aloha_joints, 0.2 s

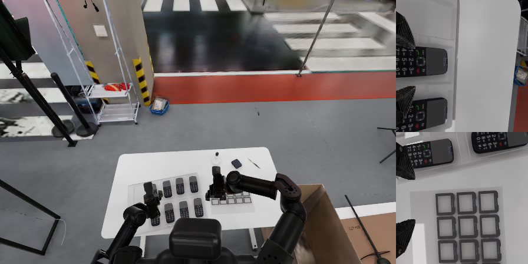R joints -87 -43 104 -105 -159 22 -70, 394 -125 108, 4 -1 -100, -3 -100 1, 60. L joints -2 36 -15 -115 72 42 57, 477 268 51, 66 15 -74, 23 -97 1, 56. Camera -55 1 1279, 65 -2 -76, -3 -100 1
[-0.035, 0.623, -0.258, -2.015, 1.260, 0.734, 1.003, 0.60, -1.513, -0.758, 1.813, -1.827, -2.767, 0.390, -1.220, 0.63]

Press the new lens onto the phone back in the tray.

[0.101, 0.635, -0.219, -2.198, 1.335, 0.742, 1.134, 0.89, -1.513, -0.758, 1.813, -1.827, -2.767, 0.390, -1.220, 0.65]
